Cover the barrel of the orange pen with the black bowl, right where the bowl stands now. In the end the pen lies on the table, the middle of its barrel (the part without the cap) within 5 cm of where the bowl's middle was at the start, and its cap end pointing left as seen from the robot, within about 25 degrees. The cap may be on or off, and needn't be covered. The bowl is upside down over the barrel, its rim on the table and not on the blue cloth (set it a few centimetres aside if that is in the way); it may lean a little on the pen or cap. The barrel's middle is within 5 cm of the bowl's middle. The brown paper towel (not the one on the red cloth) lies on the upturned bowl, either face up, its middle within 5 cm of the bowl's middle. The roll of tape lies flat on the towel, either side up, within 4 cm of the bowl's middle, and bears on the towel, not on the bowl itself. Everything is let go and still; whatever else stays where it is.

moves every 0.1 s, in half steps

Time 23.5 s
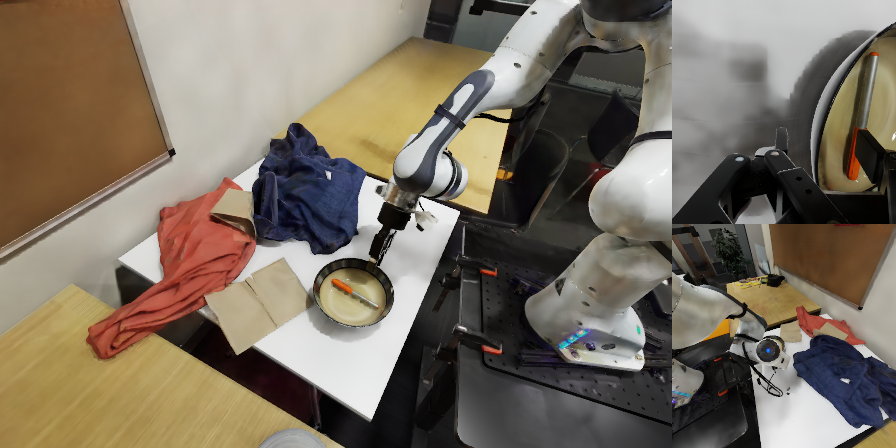C543 R539667385474586456456449426055e617516403

R483528495500508500500
R486522498499508502500
R489518501499508502500
R490516502500506500500
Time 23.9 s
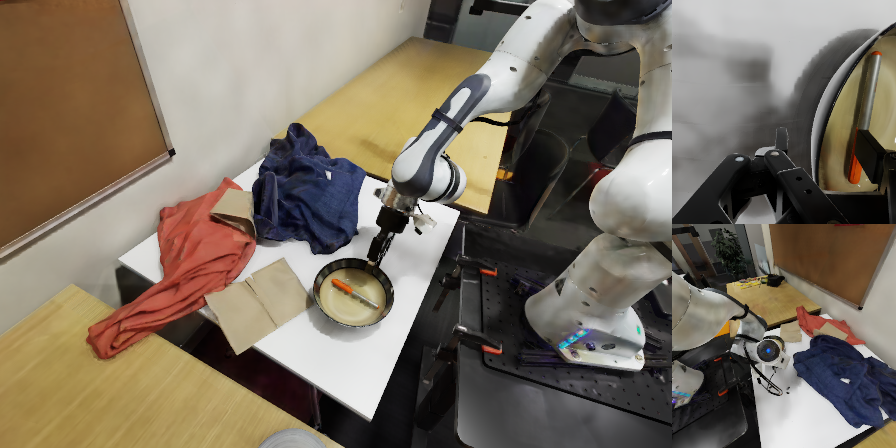C543 R538669384474586456456449426055e616517404

R490514505500506500500
R492514503500506500500
R492512501
R493510499
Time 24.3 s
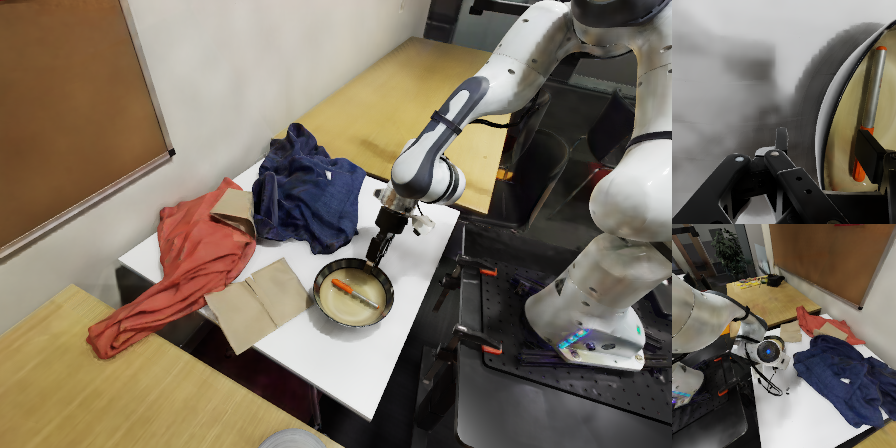C543 R538670385473586456455449427055e616519404

R496506499
hold
hold
hold
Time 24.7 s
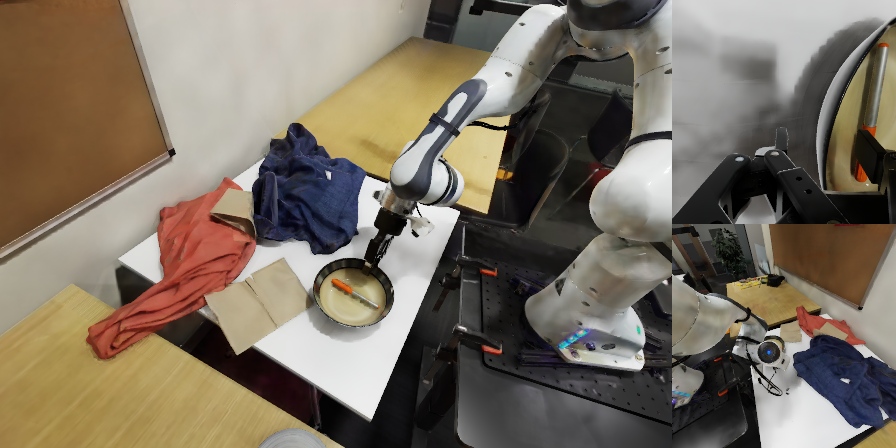C543 R537671385473586456454448428055e616520405

hold
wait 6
R503498500500500500460
R503498500500500500460
R503498500500500500460
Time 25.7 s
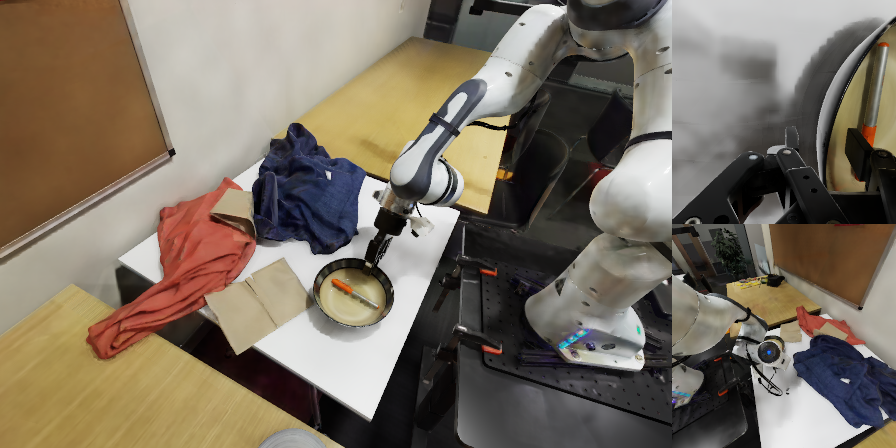C543 R537671385473586456454448428036e616520405

R503498500500500500460
R503498500500500500469
R503498500500500500479
R503498500500500500489
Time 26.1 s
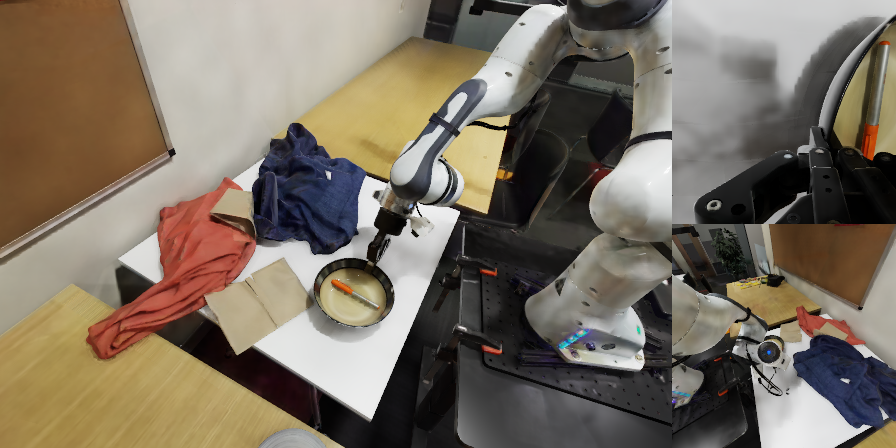C543 R537671385473586456454448428004e616520405

R503498500500500500495
hold
hold
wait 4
R512462513
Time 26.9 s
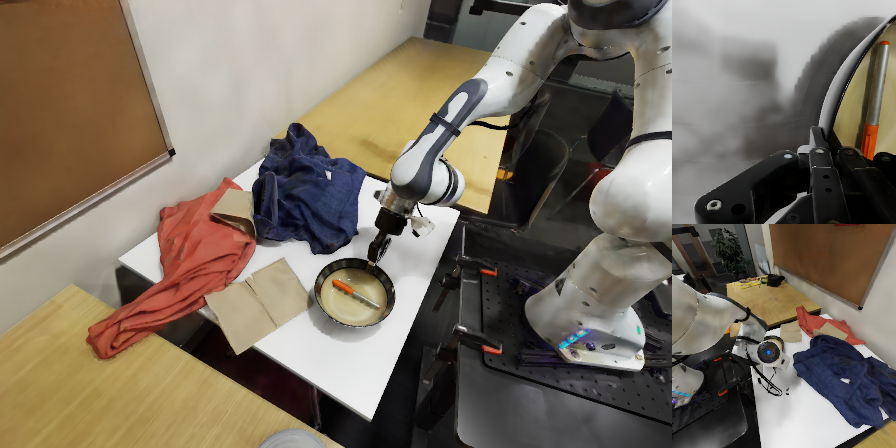C543 R537671385473586457454449427004e616519405

R522424527
R541424547
R560438563
R565462562
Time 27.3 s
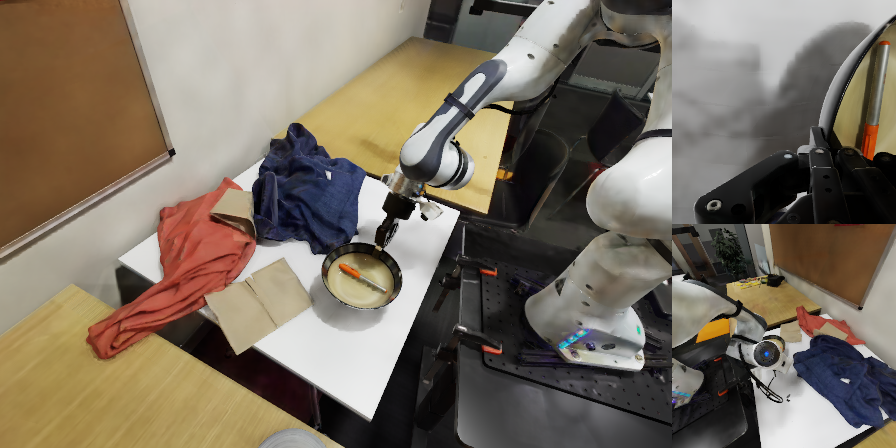C543 R543662393472586458453449428004e623512401

R564480561
R561490558
R555496559496494502496
R555500564497494503496
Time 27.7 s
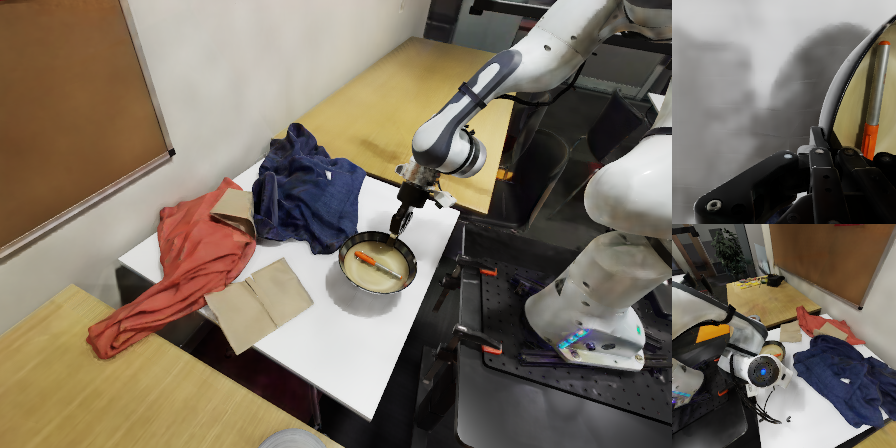C543 R553661402473586458452450428004e629509399

R554500571497494503496
R550498570497494503496
R552498574497494503496
R552498574497494503496
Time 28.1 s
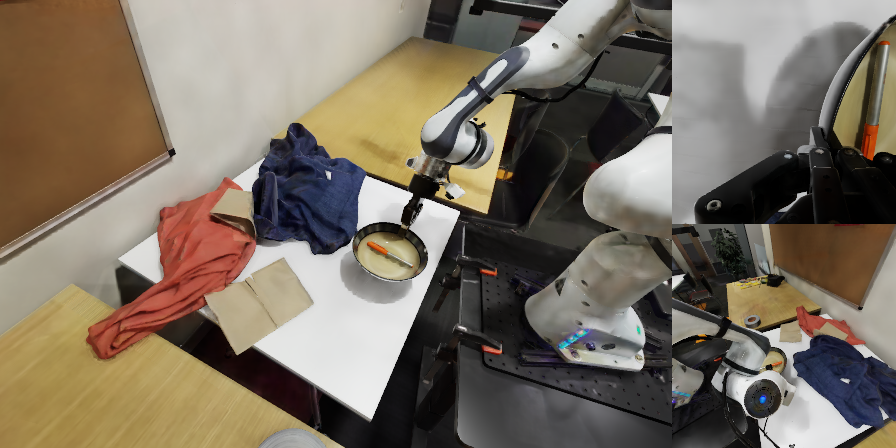C543 R562661412473587458452450428004e634509399

R550498573497494503496
R544510562497494503496
R535518552497494503496
R524524539495494503496
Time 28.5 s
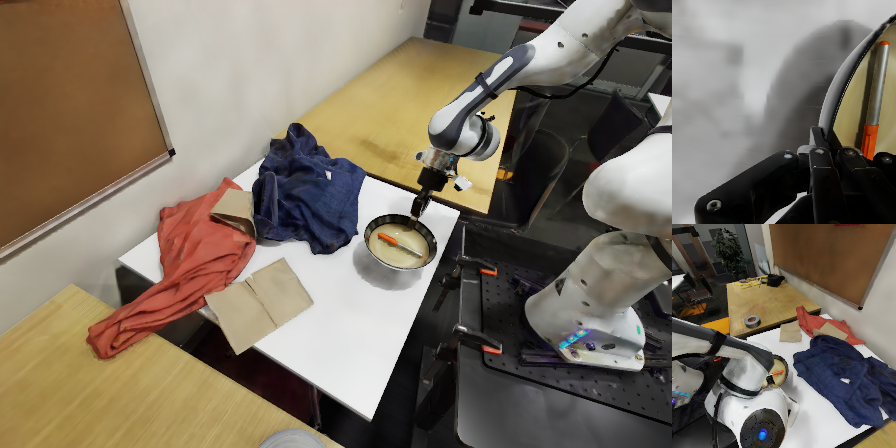C543 R570662422473587459452451427004e636510399

R512526529495494503496
R500532518493496505496
R492536509495496506496
R489536504495494506496
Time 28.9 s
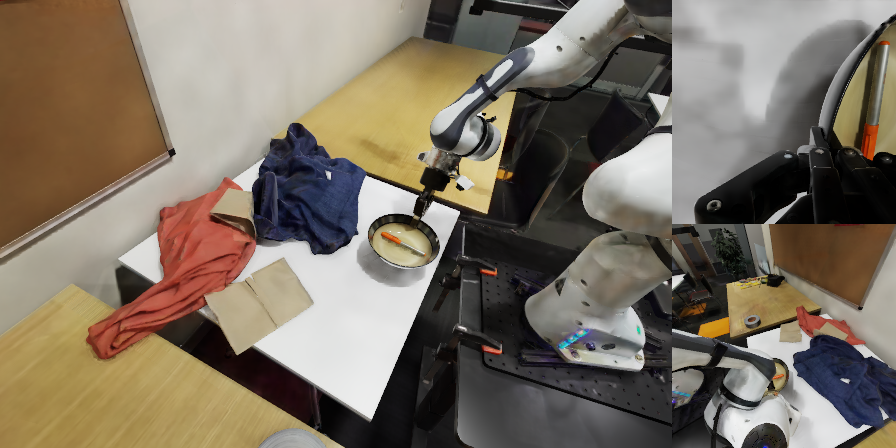C543 R573664424474587458451451428004e637512401

R486536504495494506496
R486536507496496505496
R486536507498496506496
R488536508499496504496
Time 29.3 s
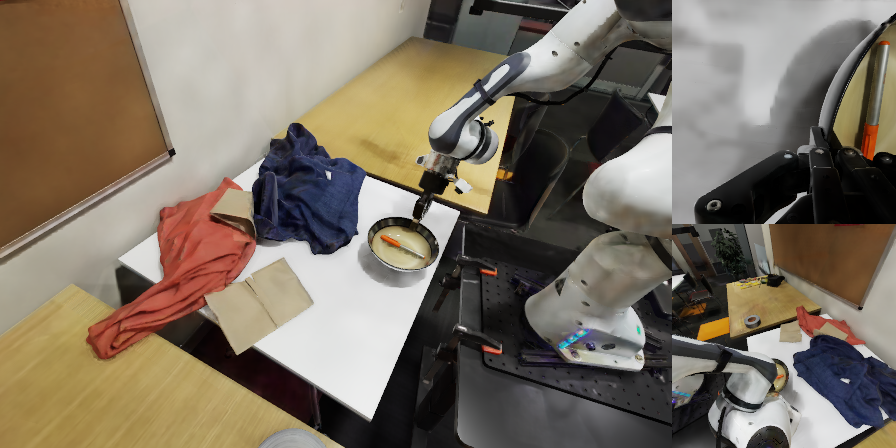C543 R573667424473586457452450428004e637514403

R488532508499496504496
R488526508
R488522508
R488520508
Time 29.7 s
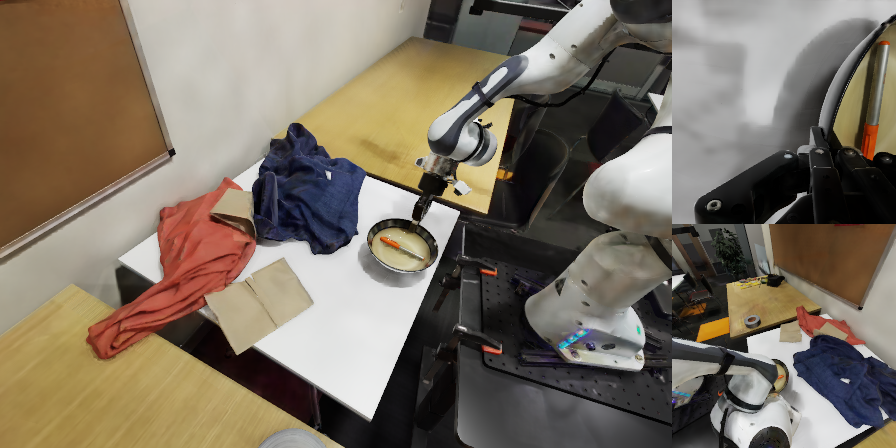C543 R573668424473586457452449428004e637515404

R488520508
R488520508
R489518506
R492514503
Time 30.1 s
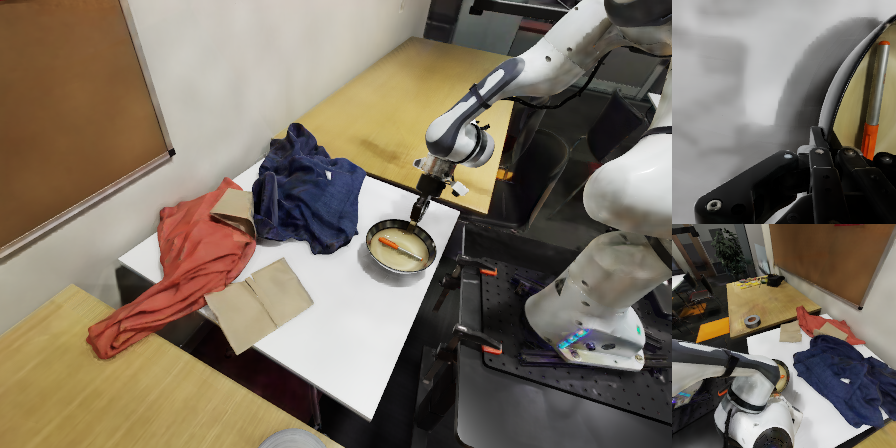C543 R572670424473586456454449428004e637517406

R496508502
hold
hold
R503494500
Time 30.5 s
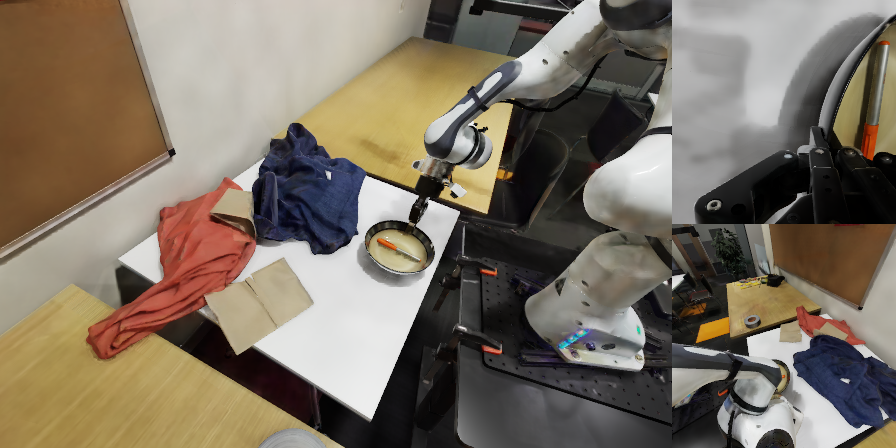C543 R571671425472586456454448428004e637518407

R503494500
R503494500
R503494500
R503494500
R503494500
R503494500
R501496498
R503496497500500500540
R501496496500500500540
R502498494500500500537
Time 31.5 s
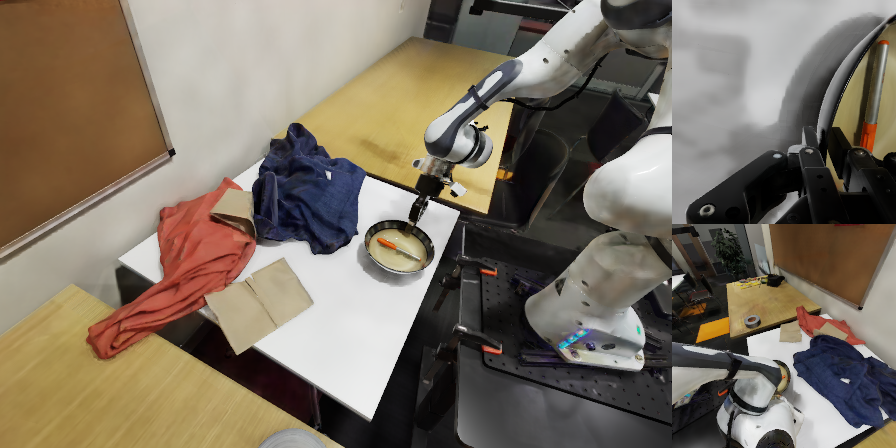C543 R571671425473586457454449427021e637518406

R501498493498500499528
R501500493498500499518
R500500494500500500508
hold
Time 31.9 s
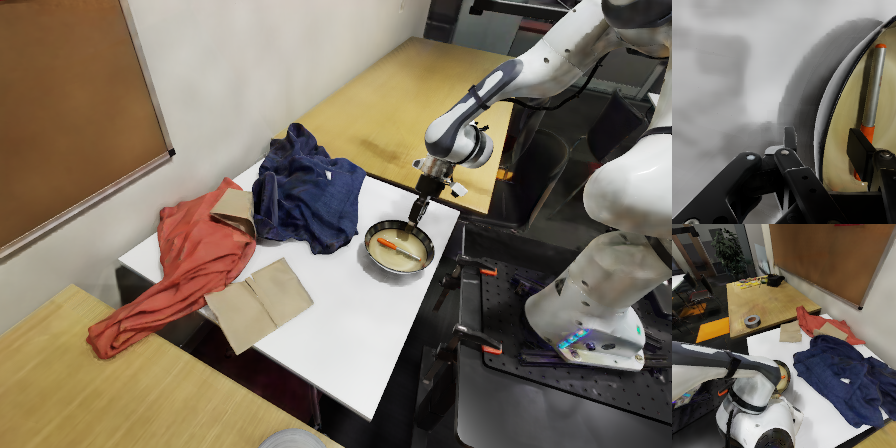C543 R571670425473586456454449427044e637517406

hold
hold
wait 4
R511462520
R522422538
